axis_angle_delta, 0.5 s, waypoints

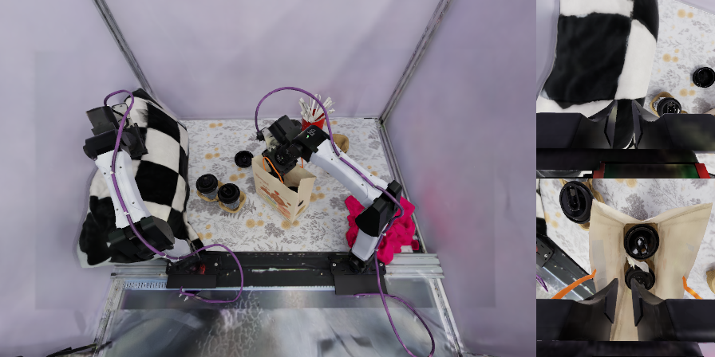R 266 -9 243, 26 43 -86, 72 -69 -12, 19. L 316 456 312, 67 22 -71, 32 -95 0, 24. Camera -184 4 957, 51 2 -86, 1 -100 -2

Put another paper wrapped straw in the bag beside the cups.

right position: -2.9 -4.6 15.5; rotation: 0.49 -0.87 -0.08 25.5; gripper: 2.0
left position: 0.0 0.0 0.0; gripper: 2.4
